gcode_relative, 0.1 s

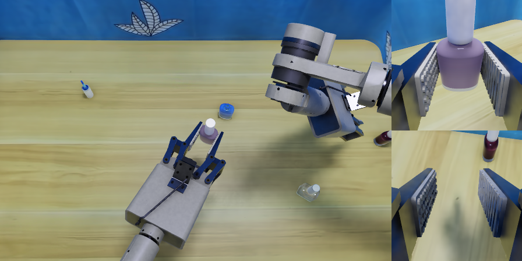R 531 -371 122, 22 -61 -76, -97 -24 -10, 34. L 472 -87 161, 84 -43 -33, -46 -89 0, 31. Camera 271 -55 777, 33 -2 -95, -1 -100 2

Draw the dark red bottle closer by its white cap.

T1 G91 G1 X-5.4 Y-17.5 Z-2.5 A-0.9 B1.3 C-0.8 S36.3
T2 G91 G1 X0.0 Y0.0 Z0.0 A0.0 B0.0 C0.0 S12.9
